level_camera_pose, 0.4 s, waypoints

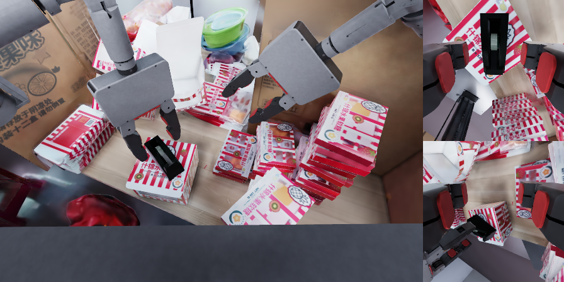R 95 488 495, -50 82 27, 71 57 -40, 106. L -185 551 378, 0 100 0, 79 0 61, 106. Base. Head 0 54. Camera 801, -1 82 58, 100 1 0
R524622374450582527571557460106 L454638345500600500579500561106 B500500500 E500500

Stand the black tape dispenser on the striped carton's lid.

L454636345500600501579500561106 E500499
